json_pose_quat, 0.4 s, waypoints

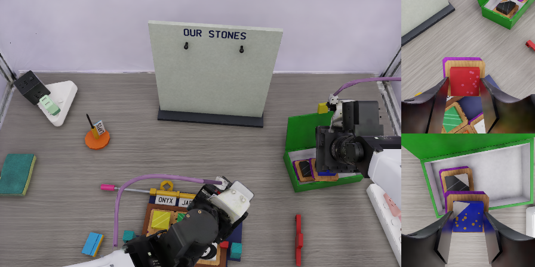R 395 -302 99, 53 1 -85, 0 -100 -1, 40. L 279 -51 155, 78 -54 -33, -61 -76 -21, 40. Camera -11 2 861, 54 -1 -84, -1 -100 1
{"right": {"position": [0.395, -0.302, 0.099], "rotation": [0.003, -0.961, -0.001, -0.276], "gripper": 0.040}, "left": {"position": [0.279, -0.051, 0.155], "rotation": [0.108, 0.746, -0.330, 0.569], "gripper": 0.040}}

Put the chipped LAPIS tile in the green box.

{"right": {"position": [0.435, -0.365, 0.101], "rotation": [0.027, -0.949, -0.089, -0.301], "gripper": 0.000}, "left": {"position": [0.276, -0.073, 0.124], "rotation": [0.070, 0.848, -0.225, 0.475], "gripper": 0.000}}
